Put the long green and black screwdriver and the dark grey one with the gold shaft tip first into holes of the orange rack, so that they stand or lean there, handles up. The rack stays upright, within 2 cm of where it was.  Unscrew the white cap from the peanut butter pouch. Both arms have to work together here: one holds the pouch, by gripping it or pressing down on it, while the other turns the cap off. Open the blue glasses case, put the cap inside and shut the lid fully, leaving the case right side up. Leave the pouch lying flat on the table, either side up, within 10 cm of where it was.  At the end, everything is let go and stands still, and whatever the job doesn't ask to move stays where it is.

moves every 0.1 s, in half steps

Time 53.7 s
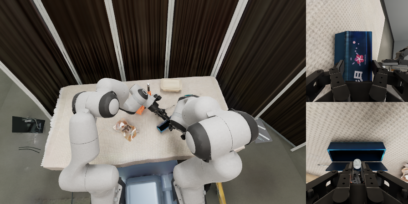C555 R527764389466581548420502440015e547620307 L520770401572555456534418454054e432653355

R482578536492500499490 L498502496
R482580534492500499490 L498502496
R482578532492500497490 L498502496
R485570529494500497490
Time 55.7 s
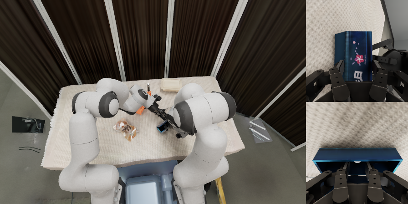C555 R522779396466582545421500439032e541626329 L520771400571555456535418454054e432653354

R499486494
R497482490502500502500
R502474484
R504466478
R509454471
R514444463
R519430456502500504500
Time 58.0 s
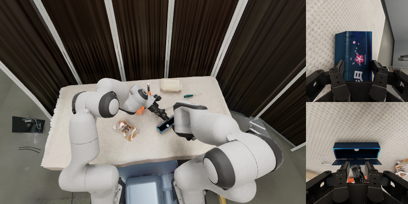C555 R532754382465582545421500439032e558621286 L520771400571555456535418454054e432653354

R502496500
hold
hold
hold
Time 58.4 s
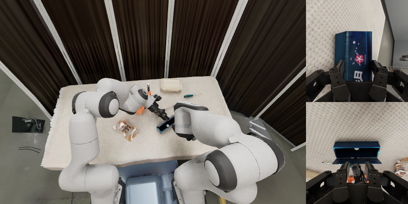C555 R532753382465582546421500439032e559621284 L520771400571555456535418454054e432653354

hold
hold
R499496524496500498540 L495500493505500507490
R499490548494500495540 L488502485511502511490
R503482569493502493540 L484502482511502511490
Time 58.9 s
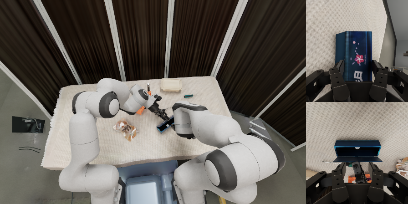C555 R533751384465582545421500439051e559621285 L520771401570558458537420452054e433652354

R503480585491502493540 L482500482507504511490
R510482592489502491528 L480498484511504513490
R520488595487502491516 L479500488514504516490
R538490593485504490500 L481500492518504518490
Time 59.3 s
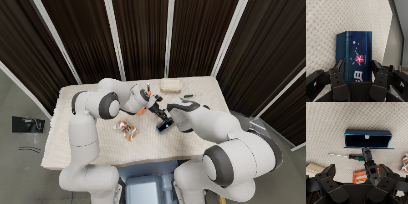C555 R533745396468585543421502439085e558620287 L519771400566564460540425447054e434649351

R550490592483502490500 L483498490520504518490
R543498571485502492500 L483496490516504516490
R557500546485502494500 L483498490516504516490
R570502524485500494500 L481500492518504518490
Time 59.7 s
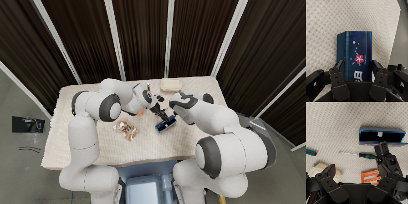C555 R541742405473588539421502439085e554620290 L519771399561572466544434439054e437645347

R571500512485500494500 L483502494518504518490
R564506481485500494500 L483502494522504519490
R551512453485500494500 L483502494524506521490
R535514441487500495500 L483502494522504519490
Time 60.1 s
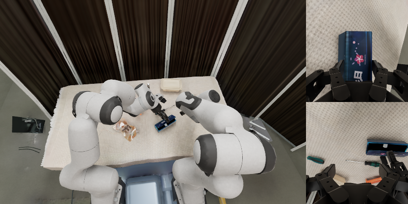C555 R550742403476591534421502439085e552620290 L518771400554579472546444431054e439642344

R520514430489500495500 L480502496526506521490
R510514429490500497500 L478502496528508521490
R505510440494500497500 L478504496524506519490
R503504458 L478504496524508519490
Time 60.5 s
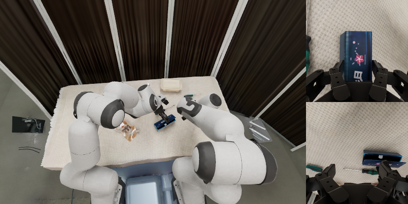C555 R553745394478593530421501439085e551620284 L518772401545588483548460422054e443639339

R503502474 L476506497528508519490
R504500486 L476508501532510520490
R503502490 L476508501532510520490
R503502492 L474506499530510519490
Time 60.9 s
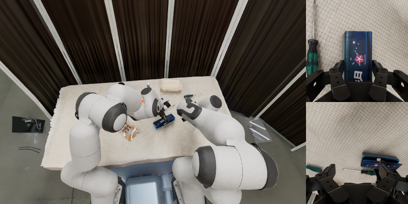C555 R553744393478593530421501439085e550621281 L517773402537593496546478414054e446637336

R503502492e478500502 L474506501526510517490
R503502492e478500502 L472506503526512517490
R502500496 L469506507527512515490
L473510507519510512490
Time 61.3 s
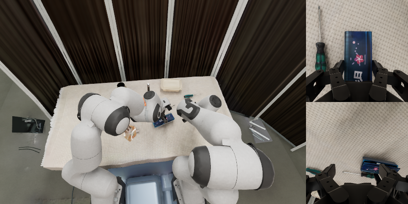C555 R554745391480594528421501439085e548621281 L516773404530595508541494409054e449637333

R496496504 L477514504511506507490
R495496506 L481518504506504505490
R496498504 L485520508504504502490
R498498504 L485524508504506502490
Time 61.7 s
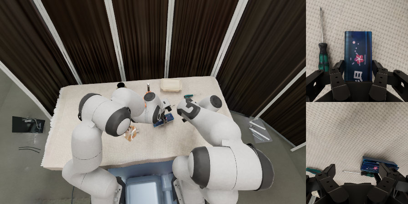C555 R553745391479593529420500440085e548621281 L515774404529595511540498408054e449637333

L487524509504506502490
L487524507
L485522504
L486522502
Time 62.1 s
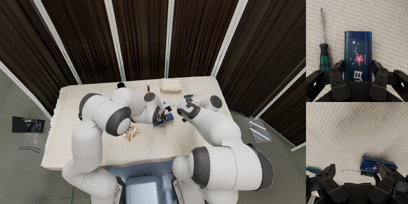C555 R553745392479593529421501439085e548621281 L515774405529595512539500408054e450637334

L486520502
L488520503
L490514503
L494508501
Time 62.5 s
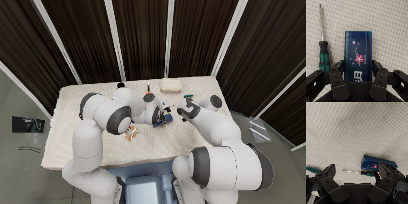C555 R553744392478593529421501439085e548621281 L513776405528595512537500407054e450638335

hold
hold
hold
L500500500498500500531
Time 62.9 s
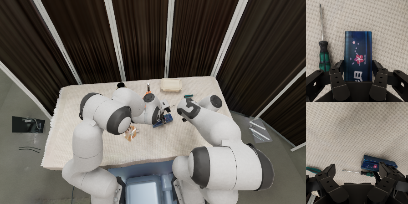C555 R553744392478593529421501439085e548621281 L513777405528595512537500407054e450638335

L500500500498500500531
L500500500498500500531
L500500500498500500525
L504500498498500500514
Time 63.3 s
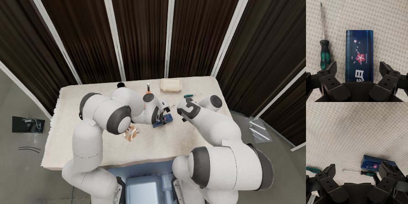C555 R553744392478593529421501439085e548621281 L512777406528595512538500407084e449638335

L506498497
L506498497
L506498497
L506498497
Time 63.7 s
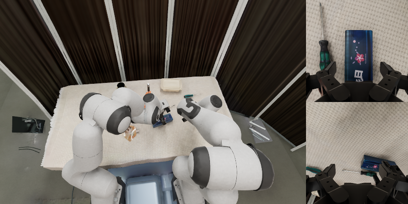C555 R553744392478593529421501439085e548621281 L513777405528595511537500407085e449638335

L504498498
L504498500
L502498502
L502498502
L500484502
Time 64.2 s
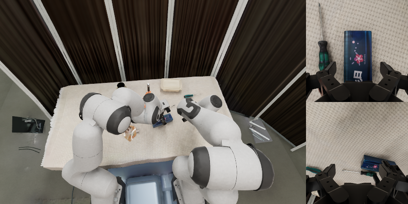C555 R553744392478593529421501439085e548621281 L513777405529595511537500407085e449638335

L498472500
L490446497
L483422492
L476412497502496500461
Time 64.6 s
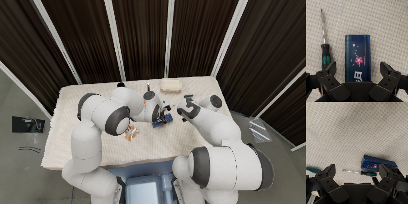C555 R553744392478593529421501439085e548621281 L514771406529595510536499407084e448636333

L470412501502492498461
L471434523502490496461
L477458544502488496475
L489492561503486494489
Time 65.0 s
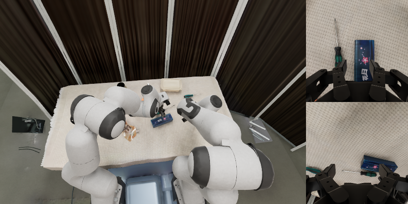C555 R553745392478593529421500439085e548621281 L512761411531594513538501408045e445632329

L504514575503486492500
L514528574501488492500
L521544569501488492500
L520548560501490492500
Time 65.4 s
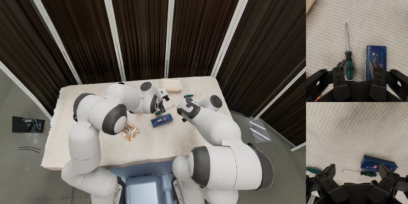C555 R553745392478593529421500439085e548621281 L513763420532593515542500409045e446636334

L516546552503490492500
L513538546503492494500
L510526533505492494500
L509520525505494494500
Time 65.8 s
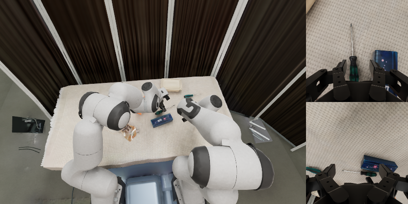C555 R553745392478593529421500439085e548621281 L514769424533593515544499410045e447641340

L508518521505494494500
L506518517505494494500
L506520517505494494500
L506520517505494494500
